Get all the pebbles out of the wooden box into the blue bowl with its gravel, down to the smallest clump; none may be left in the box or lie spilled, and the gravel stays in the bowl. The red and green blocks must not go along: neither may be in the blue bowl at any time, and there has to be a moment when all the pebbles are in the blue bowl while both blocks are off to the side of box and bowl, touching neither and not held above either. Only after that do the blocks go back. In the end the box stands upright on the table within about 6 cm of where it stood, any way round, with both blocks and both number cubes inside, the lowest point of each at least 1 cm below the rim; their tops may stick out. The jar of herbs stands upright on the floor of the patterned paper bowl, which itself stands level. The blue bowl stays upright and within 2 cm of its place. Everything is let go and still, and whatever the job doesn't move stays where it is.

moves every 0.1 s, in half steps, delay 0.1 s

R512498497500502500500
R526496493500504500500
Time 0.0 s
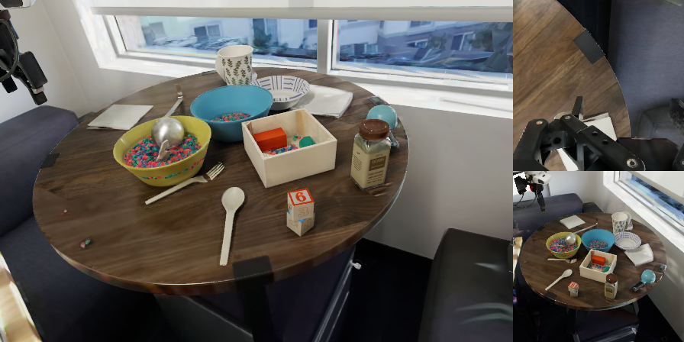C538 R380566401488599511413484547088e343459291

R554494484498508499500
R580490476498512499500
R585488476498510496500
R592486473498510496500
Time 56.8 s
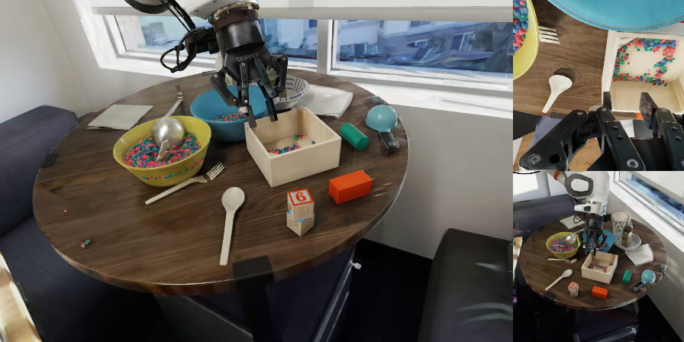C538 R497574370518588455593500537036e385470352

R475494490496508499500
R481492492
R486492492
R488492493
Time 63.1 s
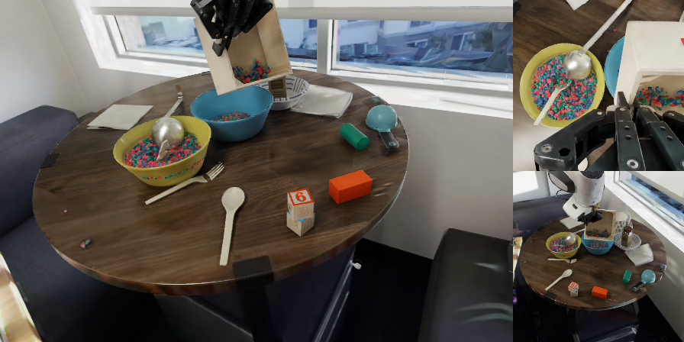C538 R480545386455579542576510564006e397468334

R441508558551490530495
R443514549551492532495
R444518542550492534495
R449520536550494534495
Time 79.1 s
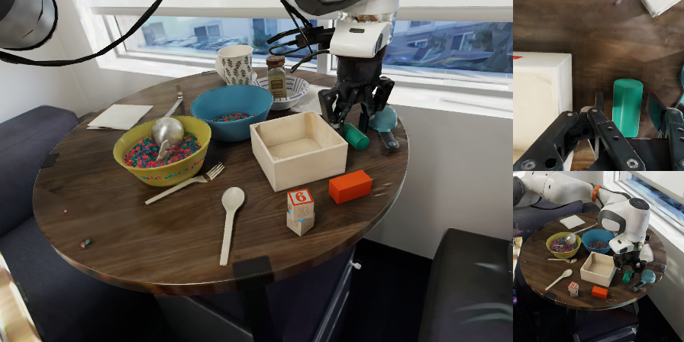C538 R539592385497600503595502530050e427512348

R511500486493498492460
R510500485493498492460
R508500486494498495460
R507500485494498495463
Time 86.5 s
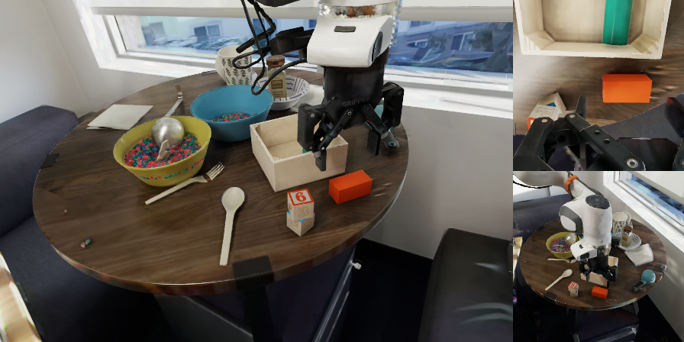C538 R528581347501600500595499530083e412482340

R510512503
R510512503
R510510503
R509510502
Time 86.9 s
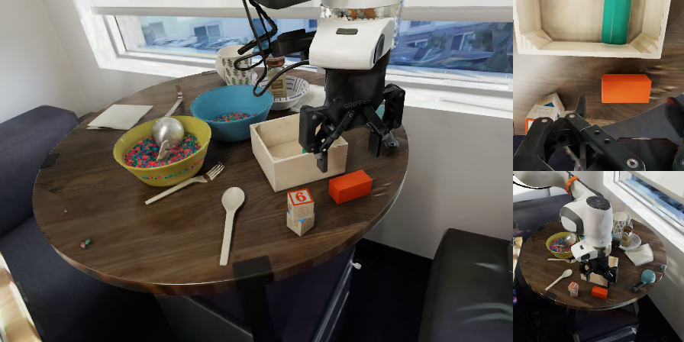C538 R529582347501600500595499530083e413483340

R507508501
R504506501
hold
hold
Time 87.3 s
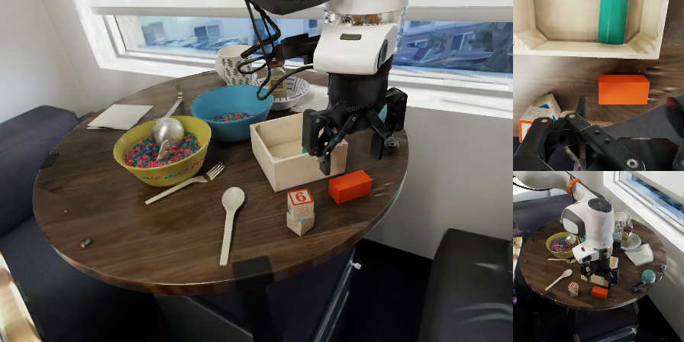C538 R529583347500600499595500530083e414484340

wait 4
R498504499502498501500
R498508499
R498522499
R501534498500494503500
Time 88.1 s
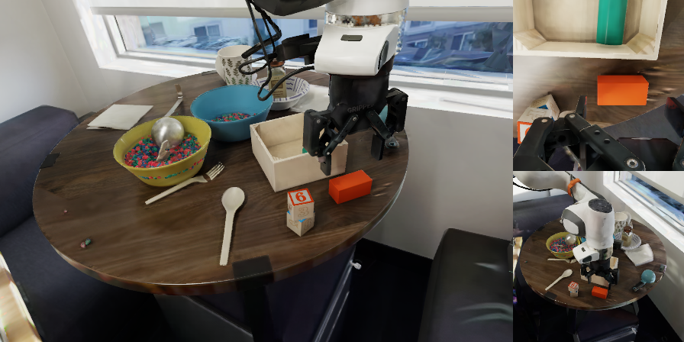C538 R530584347500600500595500530083e414485340

R501544498499494502500
R503548500
R506540499
R510530500
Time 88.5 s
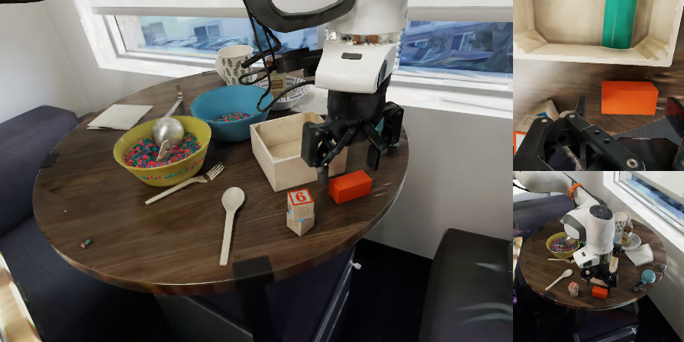C538 R528589347498600500595502531083e415486340

R511518499
R511508499501498496500
R511504499501498496460
R511502499501496496460
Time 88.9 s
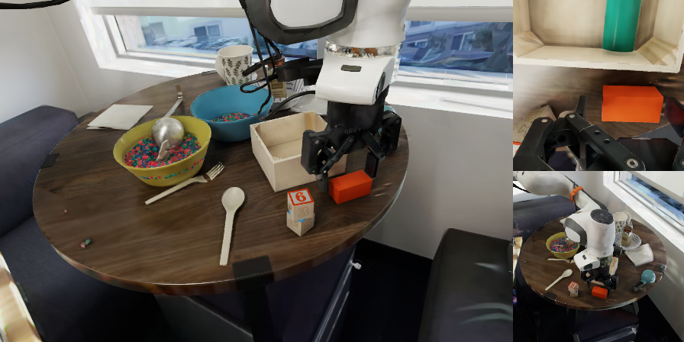C538 R528591347497600500595503532082e416487341

R508502499501498496460
R506504499500498497460
R502504501500500497460
R500504500500500500460
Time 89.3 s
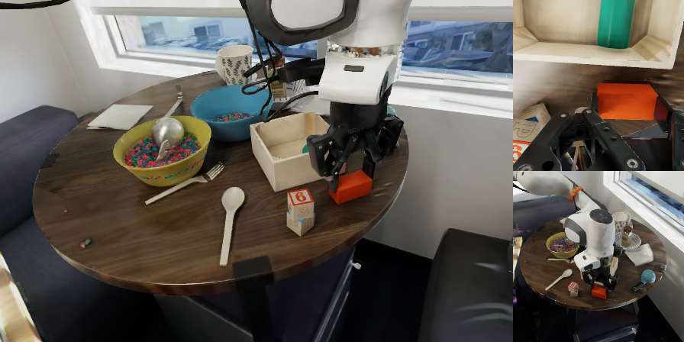C538 R530591347500600500595500533059e416487341

R497492500500500500460
R496478499500500500460
R496442499
R496406499
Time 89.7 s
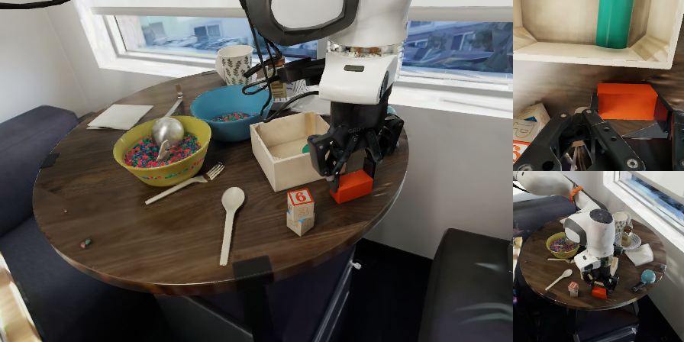C538 R531591347500600500594500533059e416487340

R487374507
R473356515
R451380533496502505490
R436412549493504505490
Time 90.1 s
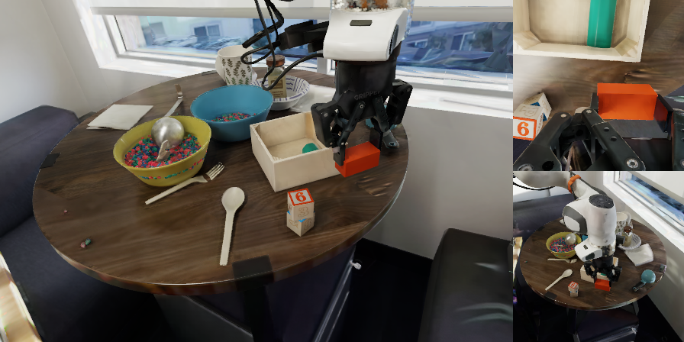C538 R532575351502600504594497534059e413483339

R432446551491506505490
R425472556491508505490
R421486555491508505490
R417490557491510505490
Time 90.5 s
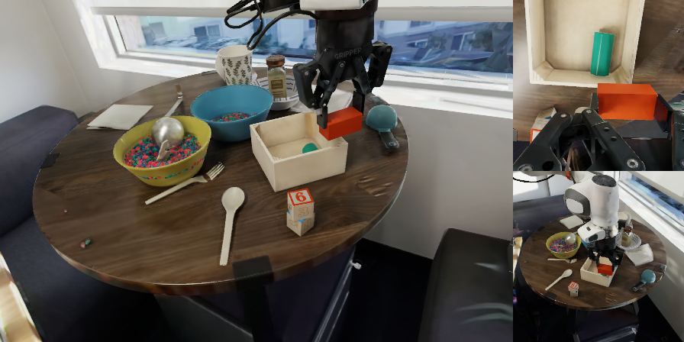C538 R525570363502600503594497534059e408479341

R432488535492510504490
R433488536493508502490
R433490539494508501490
R435492540493508499490
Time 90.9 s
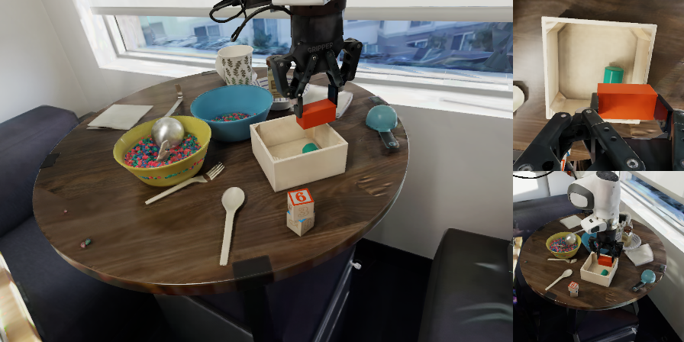C538 R518570372500600503594499533059e404477344

R437512537493508499490
R443530534493508499490
R454550517493508499490
R465560503493508499490
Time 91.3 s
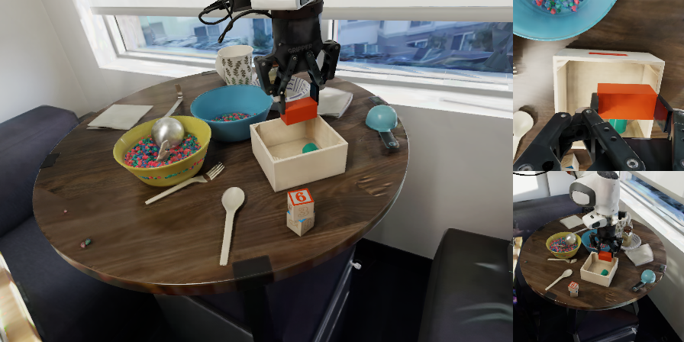C538 R512575380499600502595500532059e402476346

R474558495494506498490
R483550492496506499490
R487542494496506499490
R488532499496506499490
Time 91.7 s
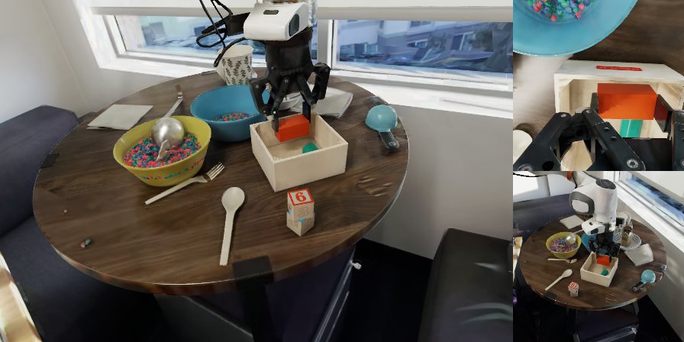C538 R510584380500600501595500532059e402477347

R490526500497506500490
R492520501497506500490
R492514501498506499490
R492514501500506500490
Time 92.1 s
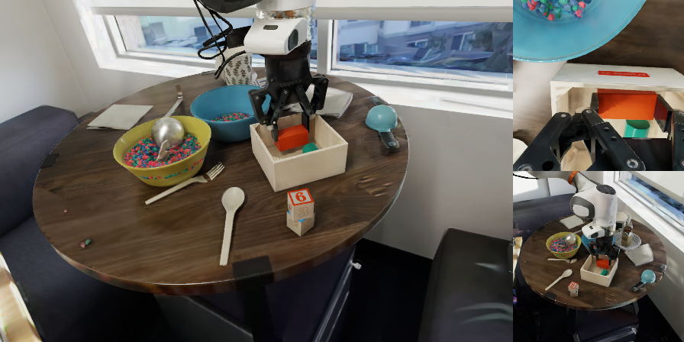C538 R510587380500600500595500532059e403478348

R490514503500506500490
R490516503500506500490
R492510501500506500490
R493506499500506500490
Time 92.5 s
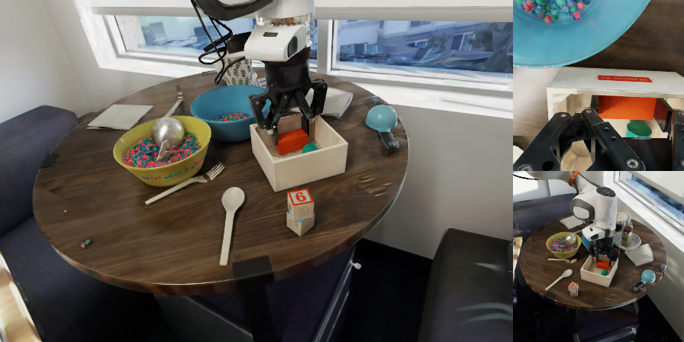C538 R509590381500600500595500532059e403479349

R493500499500506500514
R493500499500506500510
R493500499500506500510
R491500498500506500500
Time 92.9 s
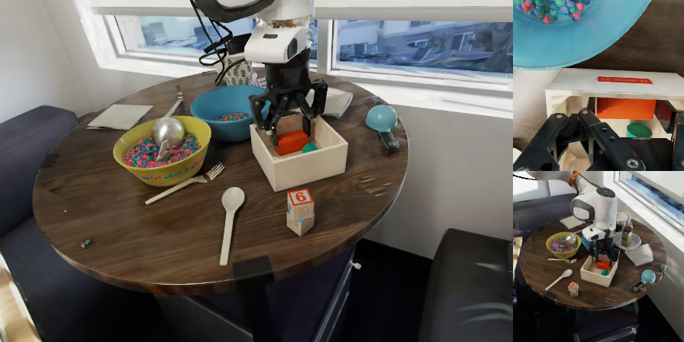C538 R509590381500600500595500532067e403479349

R491500498
R493498499
R494496501
R493494502
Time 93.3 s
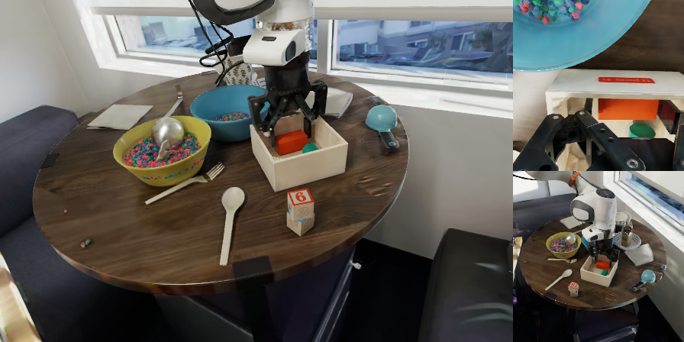C538 R509591381500600500596500529069e403479349

R494494501
R494494501
R496494499
R497494498
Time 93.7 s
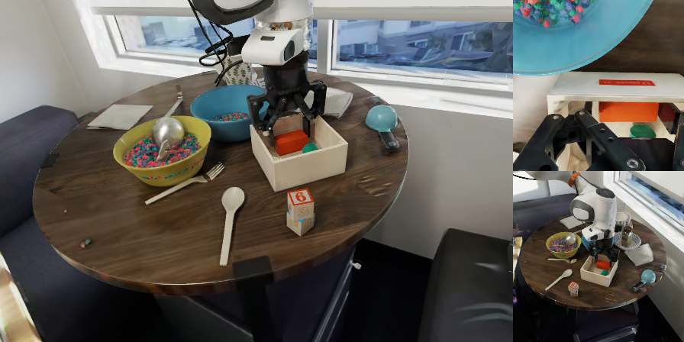C538 R509591381500600500596500529069e403479349

R498496496
R500498497
hold
hold
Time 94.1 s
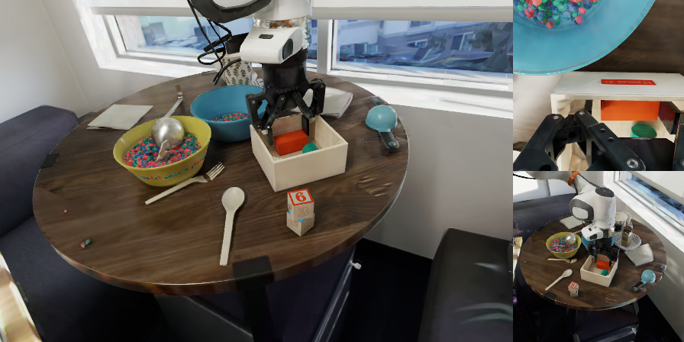C538 R508590381500600501596500529069e402478348

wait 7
R501488498
R501476498
R501442498
R500410497
R497398488498490503500
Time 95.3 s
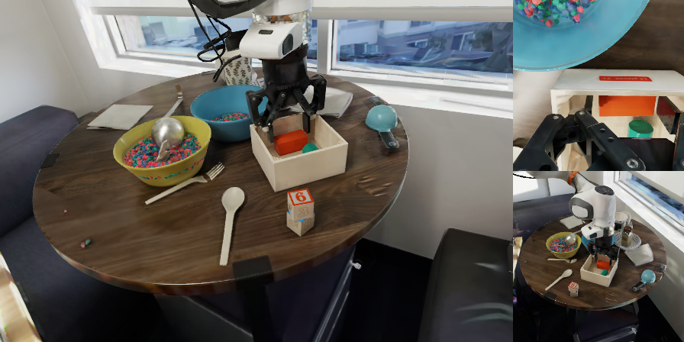C538 R509586381502600501596498529069e401477347

R495396478498482503500
R493424461498468503500
R492452448496456505500
R492478435498450506500
